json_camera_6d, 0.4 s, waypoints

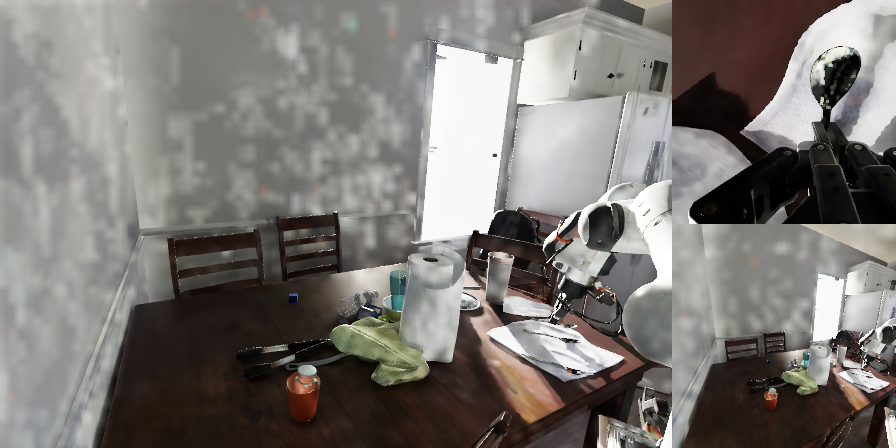R 767 340 1150, -24 91 34, -55 16 -82, 7. Camera 588, 3 -98 -22
{"arm": {"position": [0.767, 0.340, 1.150], "rotation": [0.801, 0.386, -0.458, -0.548, 0.161, -0.821], "gripper": 0.007}}

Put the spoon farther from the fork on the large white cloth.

{"arm": {"position": [0.766, 0.340, 1.151], "rotation": [0.801, 0.389, -0.455, -0.547, 0.167, -0.820], "gripper": 0.036}}
